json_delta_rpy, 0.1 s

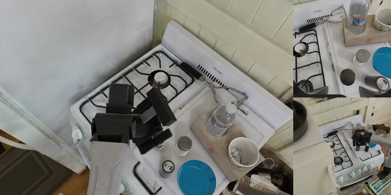R 325 120 198, 59 -31 -75, -49 -87 -2, 68. Camera 148 9 815, 38 27 -88, 58 -82 1

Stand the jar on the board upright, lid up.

{"arm": {"position": {"x": -5.7, "y": 3.5, "z": 13.4}, "rotation": {"roll": -0.3, "pitch": -0.5, "yaw": 0.1}}}
